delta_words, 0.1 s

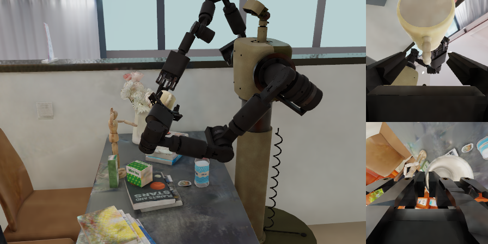R -101 427 1515, -45 82 -34, 84 27 -47, 6. L -59 421 1424, 18 -20 96, -77 -64 1, 76. Camera 791, 0 34 94, 100 0 0

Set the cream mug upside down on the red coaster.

R right 0 close 6 L right 0 tipaway 0 open 1
